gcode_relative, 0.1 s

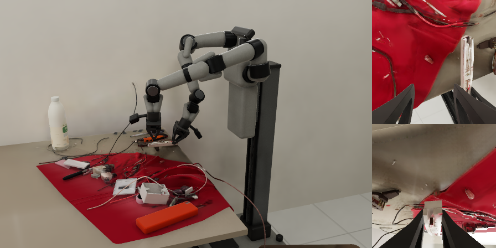R 364 12 80, 47 -13 -87, 21 98 -3, 19. L 486 85 162, -6 -26 -96, -28 -92 26, 44. Camera 919 1698 820, -32 -88 -34, -94 34 0

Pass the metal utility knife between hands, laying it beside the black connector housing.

T1 G91 G1 X-11.2 Y-15.0 Z-12.6 A-0.1 B0.0 C1.4 S0.0
T2 G91 G1 X-0.6 Y1.6 Z0.5 A-0.1 B-0.1 C-0.2 S45.3
